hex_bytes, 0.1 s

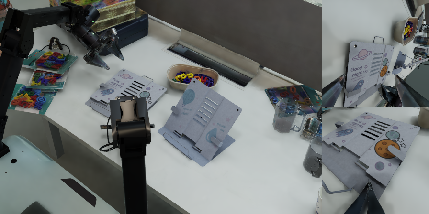R -103 1042 1003, -4 53 85, 100 1 4, 0. L -164 972 1232, 68 70 -22, 65 -71 -26, 87. Camera 1054, 0 70 72, 100 -1 0

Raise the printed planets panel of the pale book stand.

8068007FC80C8007FFFFF81E7F08177C98217EF011
